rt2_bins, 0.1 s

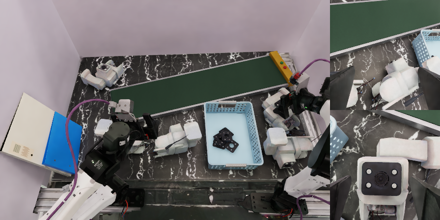R 377 -363 117, 64 48 -60, 59 -81 -2, 88. L 223 195 231, 92 -27 -28, -18 -93 31, 92. Camera -182 65 968, 52 7 -85, 5 -100 -5

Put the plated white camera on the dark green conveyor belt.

0 129 128 126 128 128 128 10 128 128 128 128 128 128 0
